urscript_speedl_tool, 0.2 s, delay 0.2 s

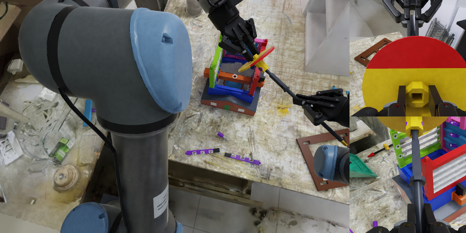R 272 609 299, -64 51 57, 72 14 68, 10. L 154 565 432, 56 50 -67, -71 -13 -69, 24. Camera 885, -12 91 40, 99 13 0

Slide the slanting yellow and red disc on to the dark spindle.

speedl(in_tool([0.000, 0.000, 0.000, 0.00, 0.00, 0.00]), a=5) # right
rq_move(255) # right
speedl(in_tool([0.004, 0.000, 0.012, 0.00, 0.00, 0.00]), a=5) # left
rq_move(255) # left
